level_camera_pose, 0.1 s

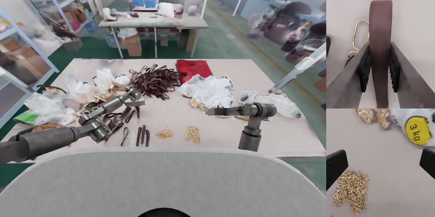R 381 644 415, -1 86 50, 100 1 0, 94. L -234 819 583, -3 98 20, 99 0 13, 18. Base. Head 0 55. Camera 846, 1 82 58, 100 -1 0
R595661354499586550600501500094 L441705396497598520599500513018 B500500500 E500500

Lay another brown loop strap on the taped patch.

L442704396497598520599500512000
